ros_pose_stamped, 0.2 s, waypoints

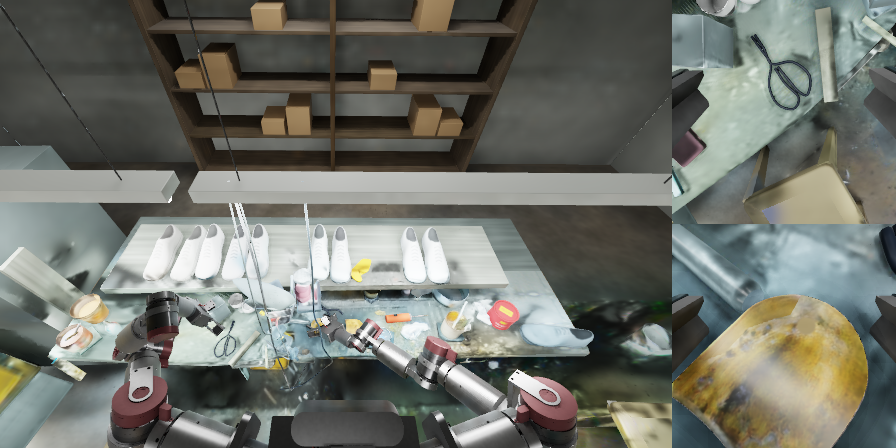R 491 106 18, 55 50 -67, 60 -79 -10, 82. L 370 454 301, 27 -2 -96, -64 -75 -17, 82. Camera -71 21 1292, 68 -1 -73, 0 -100 1
right_pose: {position: {x: 0.4907, y: 0.1064, z: 0.0176}, orientation: {x: -0.873, y: -0.270, z: -0.368, w: 0.172}}
right_gripper: {position: 0.0822}
left_pose: {position: {x: 0.3702, y: 0.4541, z: 0.3006}, orientation: {x: -0.926, y: 0.351, z: -0.131, w: 0.041}}
left_gripper: {position: 0.0821}

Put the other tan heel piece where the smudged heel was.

right_pose: {position: {x: 0.4907, y: 0.1081, z: 0.0176}, orientation: {x: -0.872, y: -0.269, z: -0.370, w: 0.173}}
left_pose: {position: {x: 0.3701, y: 0.4542, z: 0.3006}, orientation: {x: -0.925, y: 0.353, z: -0.131, w: 0.041}}
